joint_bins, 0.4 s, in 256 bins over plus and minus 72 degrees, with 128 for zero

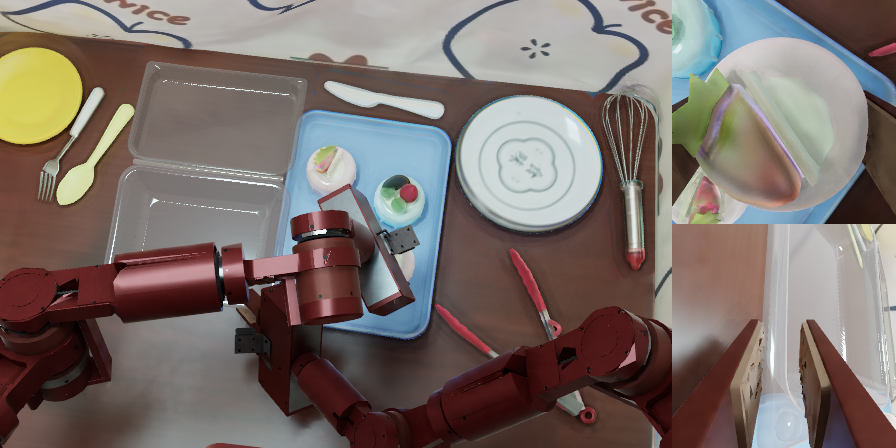R joints -19 106 124 70 -17 -54 -112, 375 120 42, 57 61 -55, 69 1 73, 14. L joints 6 107 -5 -59 -60 72 -17, 440 -51 82, 16 -27 -95, -86 -51 0, 59. Camera 146 -19 1167, 30 3 -95, 11 -99 0

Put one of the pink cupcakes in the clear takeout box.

128 128 128 128 128 128 128 9 129 105 122 93 140 145 83 165
